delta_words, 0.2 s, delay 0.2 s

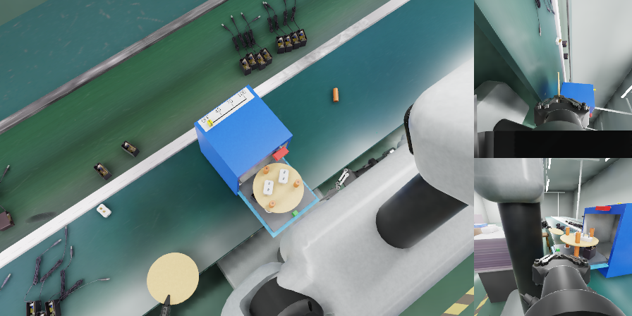R 265 1117 203, -86 24 -46, -47 0 88, 0. L -178 1152 -71, 13 30 95, -1 -95 30, 4. Camera 1242, 1 96 28, 100 -1 0

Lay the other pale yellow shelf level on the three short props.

R right 0 tipaway 0 L right 22 up 18 away 30 tipaway 5 cw 8 tipright 1 close 4
